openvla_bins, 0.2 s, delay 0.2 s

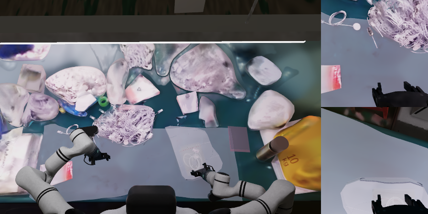R 205 332 1215, -10 11 99, -95 27 -13, 64. L -301 263 1160, 0 44 90, 99 -13 6, 63. Camera 1283, 0 -44 -90

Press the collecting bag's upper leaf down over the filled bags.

128 128 129 128 128 128 254 128 128 128 128 128 128 255
